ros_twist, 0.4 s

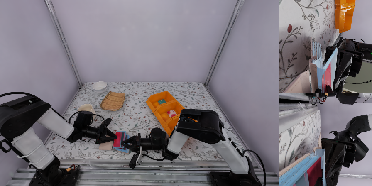R 144 102 63, 4 100 -8, 1 8 100, 3. L 180 157 62, -3 -95 -32, 0 -32 95, 4. Camera -169 8 666, 77 2 -64, 2 -100 -1

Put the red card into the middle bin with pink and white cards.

right_twist: {linear: {x: -0.003, y: 0.003, z: 0.001}, angular: {x: 0.00, y: -0.01, z: 0.01}}
right_gripper: {position: 0.000}
left_twist: {linear: {x: -0.003, y: 0.057, z: 0.011}, angular: {x: 0.00, y: 0.00, z: 0.00}}
left_gripper: {position: 0.000}
